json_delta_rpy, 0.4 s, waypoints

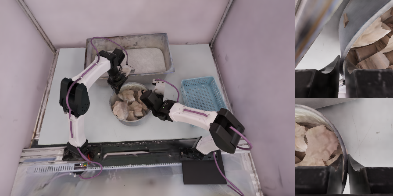R 268 -64 113, 78 8 -62, -2 -99 -15, 8. L 331 135 109, -5 -17 -98, -67 -73 16, 7. Camera -158 -29 966, 46 -1 -89, -1 -100 1

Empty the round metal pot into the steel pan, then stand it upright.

{"right": {"position": {"x": 18.2, "y": 8.7, "z": 102.3}, "rotation": {"roll": -2.8, "pitch": -8.1, "yaw": 7.9}, "grip": 0.00}, "left": {"position": {"x": -8.2, "y": 13.9, "z": 99.4}, "rotation": {"roll": -3.2, "pitch": -8.0, "yaw": 8.0}, "grip": 0.00}}
